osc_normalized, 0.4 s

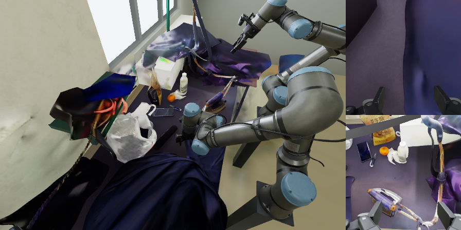R 380 -366 416, 48 -1 -88, -2 -100 0, 88. L 504 137 16, 0 1 -100, -90 -43 0, 78. Camera 408 674 887, 22 -63 -74, -94 -33 0

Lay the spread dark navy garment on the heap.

[0.000, 0.000, 0.000, 0.000, 0.000, 0.000, -1.00, 0.000, 0.002, 0.001, 0.001, 0.002, 0.000, 0.85]
